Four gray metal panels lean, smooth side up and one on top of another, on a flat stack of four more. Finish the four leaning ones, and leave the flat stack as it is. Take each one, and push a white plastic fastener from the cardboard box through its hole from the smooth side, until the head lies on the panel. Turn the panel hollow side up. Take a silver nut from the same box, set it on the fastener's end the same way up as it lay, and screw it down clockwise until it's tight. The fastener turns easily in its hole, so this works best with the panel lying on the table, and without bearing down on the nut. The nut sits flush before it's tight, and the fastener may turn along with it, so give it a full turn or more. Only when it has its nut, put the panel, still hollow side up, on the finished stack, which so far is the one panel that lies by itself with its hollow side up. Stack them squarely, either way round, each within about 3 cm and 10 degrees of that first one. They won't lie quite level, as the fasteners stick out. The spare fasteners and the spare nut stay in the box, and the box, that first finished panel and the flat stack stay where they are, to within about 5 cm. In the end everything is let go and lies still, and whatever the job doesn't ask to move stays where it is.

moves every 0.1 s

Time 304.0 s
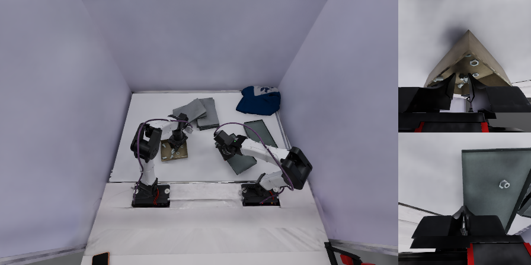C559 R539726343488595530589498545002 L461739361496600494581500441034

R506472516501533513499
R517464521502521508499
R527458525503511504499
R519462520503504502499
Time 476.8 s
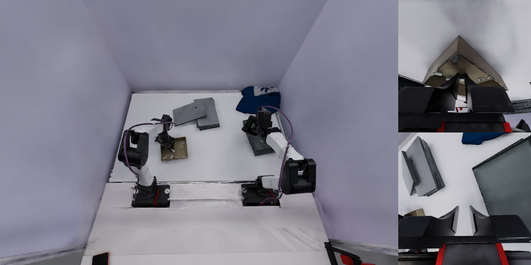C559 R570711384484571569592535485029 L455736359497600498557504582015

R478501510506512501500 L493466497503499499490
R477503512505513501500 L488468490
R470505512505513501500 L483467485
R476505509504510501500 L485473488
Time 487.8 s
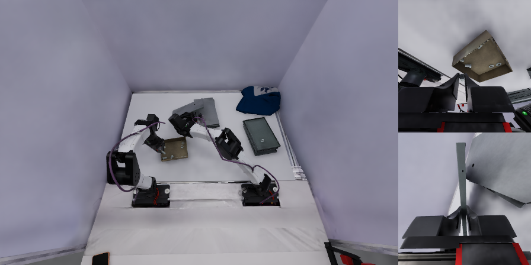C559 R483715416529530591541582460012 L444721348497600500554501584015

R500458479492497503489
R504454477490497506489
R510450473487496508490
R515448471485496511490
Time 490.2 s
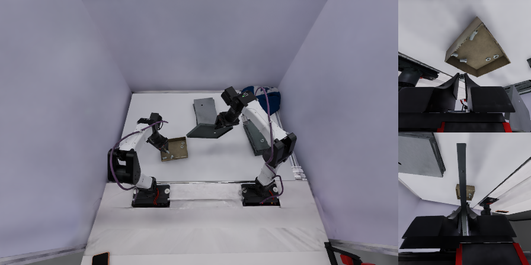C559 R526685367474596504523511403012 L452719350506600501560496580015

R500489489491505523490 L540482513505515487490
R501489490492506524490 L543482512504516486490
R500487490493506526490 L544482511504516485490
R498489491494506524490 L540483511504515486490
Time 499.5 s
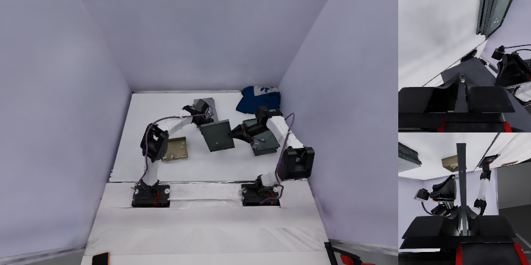C559 R540684354420559489503486401012 L527704362571568483570430513015

R500501505
R500501507499500500490
R500501508
R500501507
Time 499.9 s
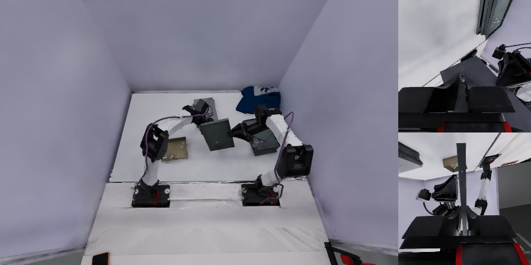C559 R540685356420559489503485401012 L527704362571568483570430513015

R500501507499501500490
R500501505
R500501505
R500500504
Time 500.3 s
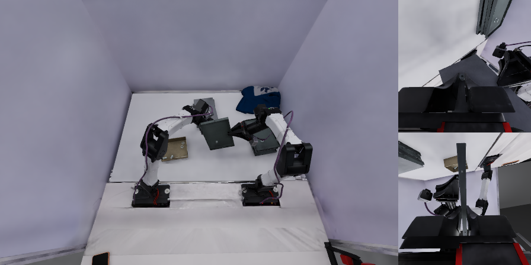C559 R540685358420559489503485401012 L527704362572568482570430513015

R500500504
R500500503
R501500504
R501500504 L501500498
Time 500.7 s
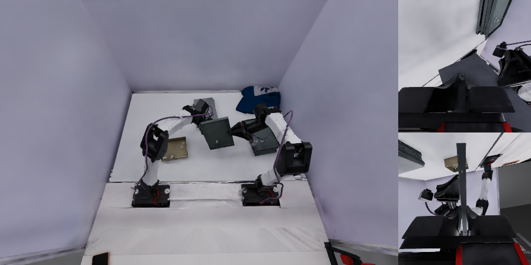C559 R540685358420559489503485401012 L527704362572568482570429513015

R500501504 L500500497
R500501504 L500500496
R500500505 L500499496
R500500505 L500498495
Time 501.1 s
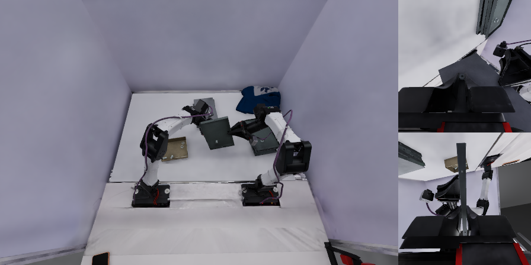C559 R540685359420559488503483401012 L527705361572567483569429512015

R500499506 L499498494
R500499505 L499498494
R500499505 L499498495
R500499504 L499499494
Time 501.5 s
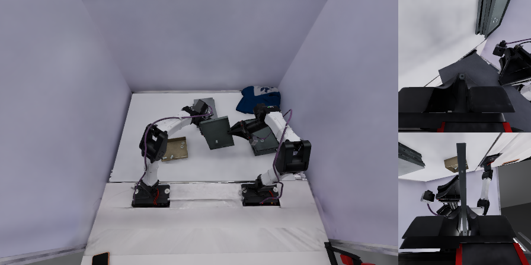C559 R540685359420559487503482402012 L527704361573567484569428511015

R500499504 L499499494
R500499504 L499499495
R500500500500500500490 L500500500500500500490
hold
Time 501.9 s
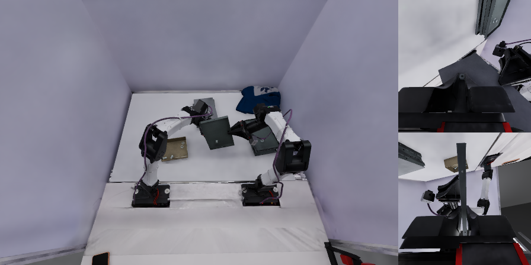C559 R540685359420559487503482402012 L526704361573567484569428512015

hold
hold
L500500499
R499500501
L501500499
hold
R499501502 L501500498
R498501502 L502500498
R498501502 L502500498
R499500502 L502499498
L502499498
L502499499
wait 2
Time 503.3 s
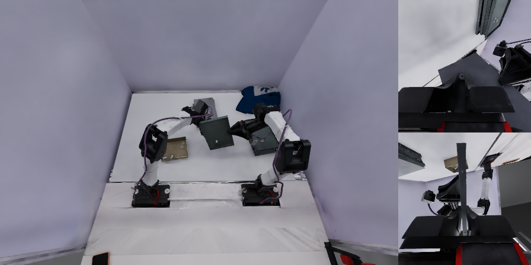C559 R539685359420559487503482402012 L527704361572567484569429512015

hold
hold
hold
L501499502500500500516
L501500504500500500516
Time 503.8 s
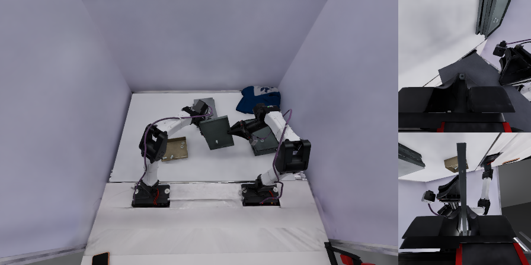C559 R539685360420559487502482402012 L526704361572567484569429513022

L501500505500500500521
L503498507500500499509
L503497508501500498507
L503496509
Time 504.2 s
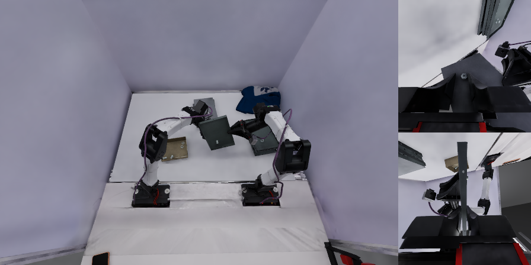C559 R539685360420559488502482402012 L526705361571569484571430513036

L500494517501501497500
L497493525501501497500
L493493536501501497500
R500501497 L489498544
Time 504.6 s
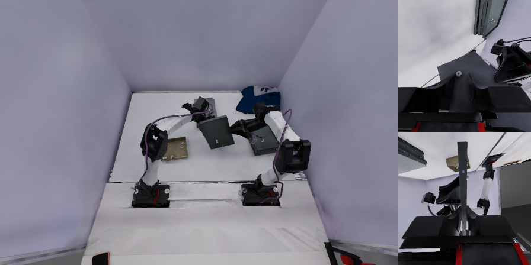C559 R539685361420559490502486401012 L527700364572567484569428511037

R498501492503501498490 L474512535499498506500
R496501488508503497490 L460524524499495514500
R496500487508503497490 L462526511499495515500
R494497485513503496490 L458528508501494519500
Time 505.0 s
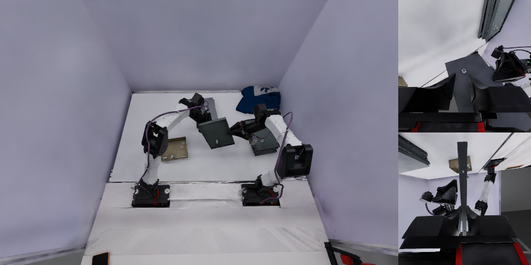C559 R539686360421561495500492400012 L520703369567572483574434515037

R493495488515504495490 L453527507503493522500
R495500491513504496490 L458520509505493519500
R495500492514504495490 L453518511506492520496
R495500494516505494490 L449520512507492522500
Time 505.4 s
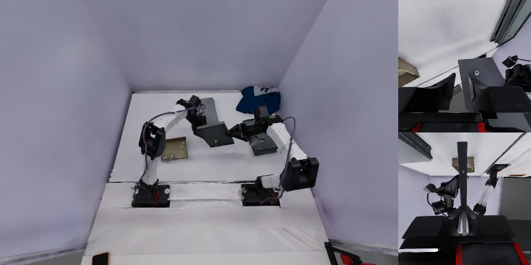C559 R537685356424564506497506400012 L510707367555582486583447518036

R495502495514504495490 L455520511505493519500
R495500494516504494490 L451523511505493522500
R495499497518505494490 L448524510505492523500
R496501499515505494490 L454521510504493520500
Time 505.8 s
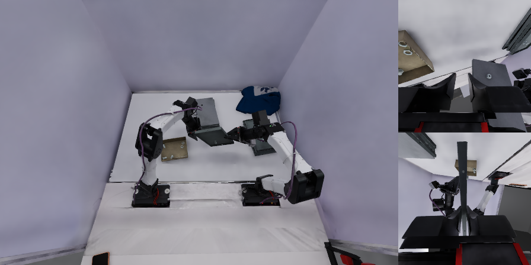C559 R535685353427567516496519402012 L500712366541591490590462521034

R496500498517505494490 L450520509504493522500
R496498500519506493490 L448520510505492524500
R497500502517506494490 L454519509504493521500
R499498505525494491490 L452520508504492521494
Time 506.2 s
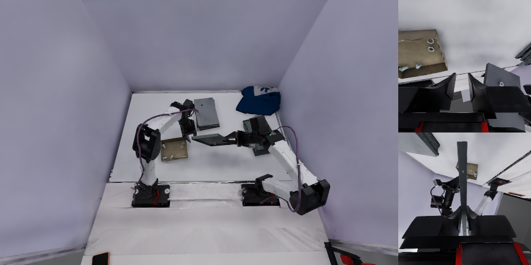C559 R533685349432569525497531405012 L490716365526596493594477524034

R502497511533483489490 L451520509504492522494
R502498512541472484490 L450523508504491522494
R501496511546465482490 L453524509504491521500
R501491511549462482490 L459524510504492517500
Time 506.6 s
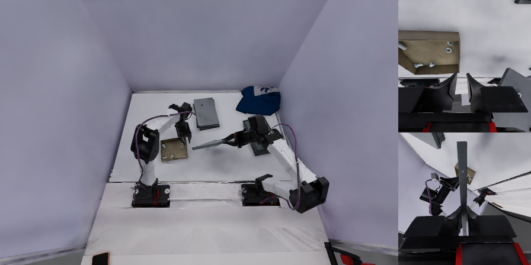C559 R533688350433570526525553419012 L481721363510599493596492527028

R501489511551460482490 L466523512505493515500
R502490510552459481490 L474523515505494511500
R502492509551459480490 L481522517506494508500
R502493509551459480490 L484523517505495506500
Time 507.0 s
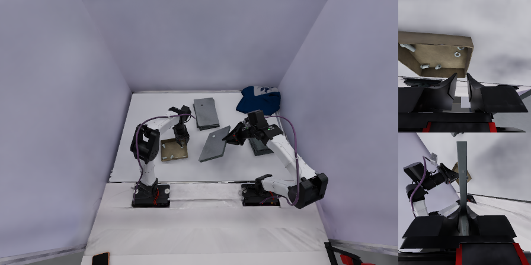C559 R533686351433569528558572462012 L476726362503600494596499528028

R501494508550458480490 L486524517505495505500
R502494507549458480490 L486526516504495505500
R502495508549459479490 L487528516504495505500
R503495508549459479490 L487524515503495505500
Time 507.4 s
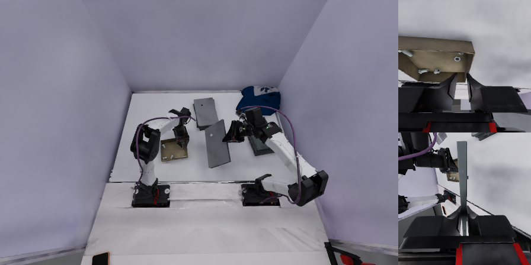C559 R533686351432568528573565518012 L476730362504600496596498528028

R503495508549459479490 L487520515502495505500
R504495510549460479490 L486518514502496505500
R504494511549460479490 L487518514502496505500
R504492511550460480490 L487518514502496505500
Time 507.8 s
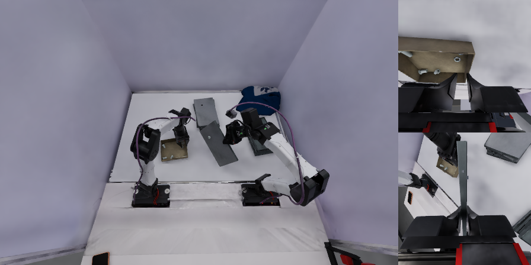C559 R533687350433569526564537567012 L476730362504600496596498529028

R504489512550460481490 L486518514502496505500
R501491509546473481490 L487517514502496505500
R499494505541485482490 L487517513502496506500
R497498502537496484490 L488517513503497506500
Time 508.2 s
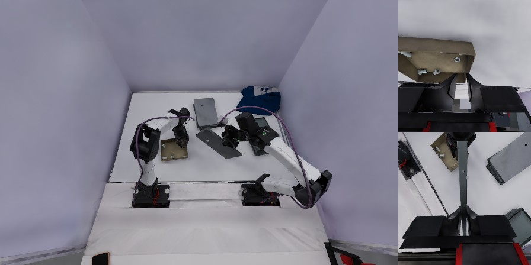C559 R531688347436571529541501591012 L476730363505600495595497530028

R499503505534503485490 L488517513503497506500
R499504512533509485490 L488517513503497506500
R499501516534512486490 L488517513503497506500
R497499517534513487490 L488517513503497506500
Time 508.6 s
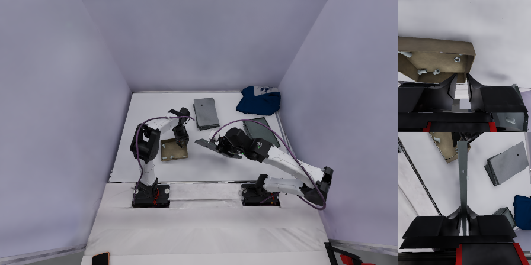C559 R528694341446574541533474591012 L476730363505600495595496530028

R498497517534515489490 L488517513503497506500
R499498517533516489490 L488517513503497506500
R499501516532517489490 L488517513503497507500
R500504515531518488490 L488517513503497507500
